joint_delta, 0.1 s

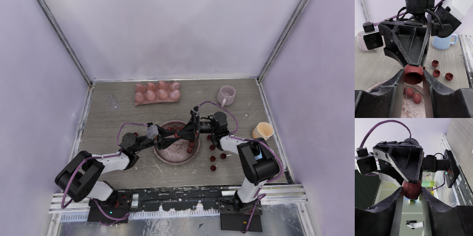R joints 22 102 46 55 -71 88, 269 -11 216, -5 100 0, 0 0 -100, 28. L joints -33 85 24 73 38 -8, 258 11 221, 31 -94 17, -95 -32 1, 28. Camera -105 -13 1002, 50 2 -86, 5 -100 0

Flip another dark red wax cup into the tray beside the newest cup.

R500500501499500498495 L500500500500500501498
